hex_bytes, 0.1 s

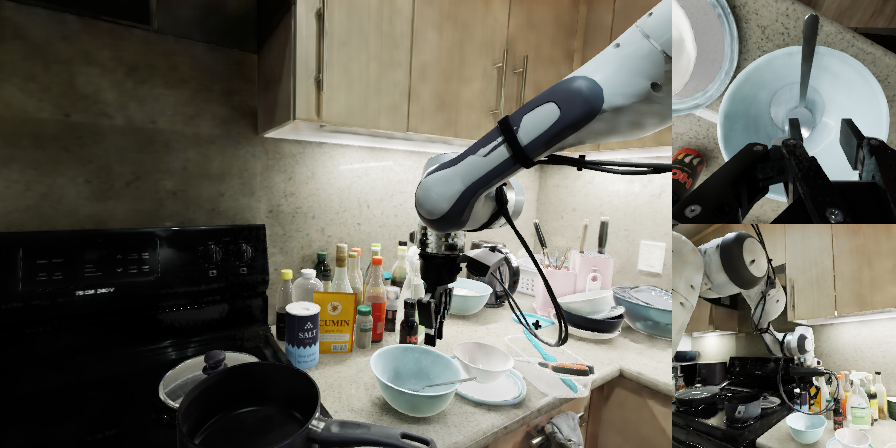R 198 284 607, -1 100 -1, -59 -1 -81, 34. Camera 442, 0 11 99, 100 -3 0

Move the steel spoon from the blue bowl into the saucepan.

8028048978008008009D3
